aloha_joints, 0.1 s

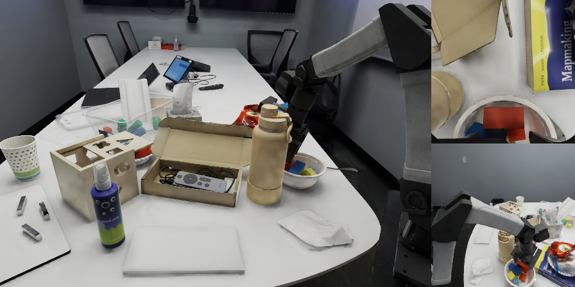R joints -27 110 77 -45 -10 -32, 324 -162 81, 26 5 -96, 11 -99 -3, 68. Camera 111 554 458, 51 -74 -44, -82 -58 3
[-0.479, 1.920, 1.342, -0.785, -0.168, -0.565, 0.92]

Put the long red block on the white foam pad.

[-0.474, 1.947, 1.324, -0.737, -0.168, -0.561, 0.92]
